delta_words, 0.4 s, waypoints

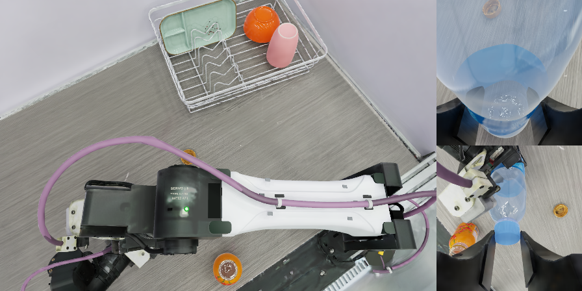R -108 544 51, -42 91 2, -14 -8 99, 31. L -166 700 62, 54 36 76, 70 32 -64, 54. Camera 758, 0 94 33, 100 0 0

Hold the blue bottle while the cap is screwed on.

R down 2 away 2 tipnear 11 cw 23 close 31 L right 0 tipaway 0 close 40
